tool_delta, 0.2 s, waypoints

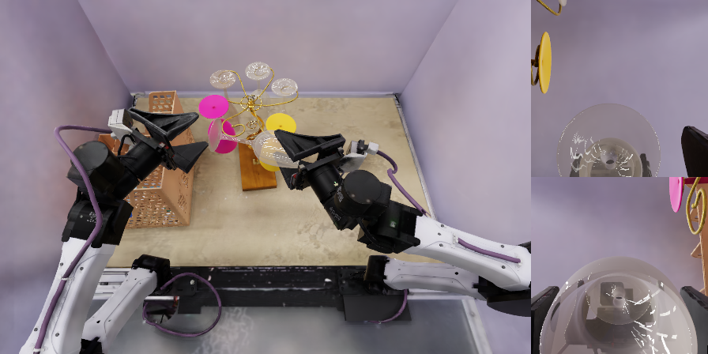R 37 445 319, -43 0 90, 0 100 0, 69. L -144 445 353, 58 0 82, -1 -100 0, 87. Camera 859, 0 88 48, 100 0 0

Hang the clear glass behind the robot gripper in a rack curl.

R500500500500500500485 L488502508499498501500
